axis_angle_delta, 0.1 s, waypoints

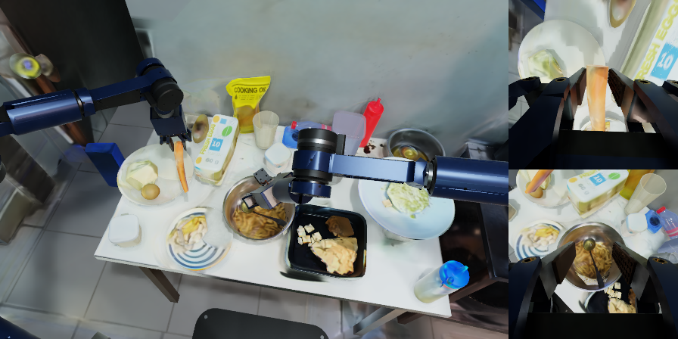R 441 55 216, 45 31 -84, 70 -71 11, 50. L 602 333 144, 15 5 -99, 29 -96 0, 29. Camera 17 -1 931, 56 9 -82, 16 -99 0

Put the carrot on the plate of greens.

right position: 0.0 0.0 0.0; rotation: -0.15 0.95 0.27 0.6; gripper: 5.2
left position: -1.7 -2.8 2.6; rotation: 0.37 0.31 -0.87 1.1; gripper: 1.9
